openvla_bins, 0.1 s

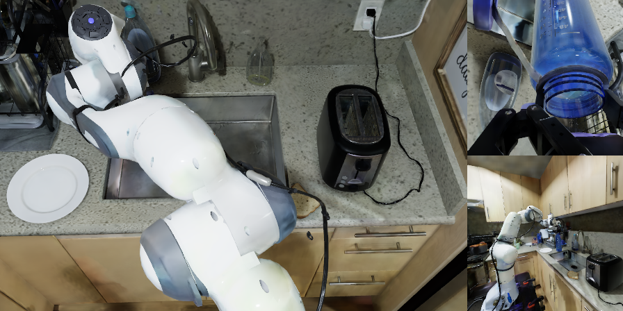R -328 -196 1090, -25 9 96, -88 39 -26, 60. Camera 1096, 0 -56 -83

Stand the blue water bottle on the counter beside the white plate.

116 127 129 128 128 128 59
